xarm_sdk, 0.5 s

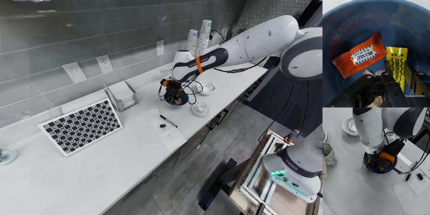R 680 152 20, -4 17 -98, 98 21 0, 24. Camera 274 599 601, 51 -43 -74, -63 -78 1
arm.set_servo_cartesian([680.4, 151.8, 20.1, -180.0, -10.1, 102.1])
arm.set_gripper_position(226)

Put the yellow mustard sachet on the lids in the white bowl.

arm.set_servo_cartesian([676.7, 137.5, 84.3, -179.9, -10.1, 102.2])
arm.set_gripper_position(124)
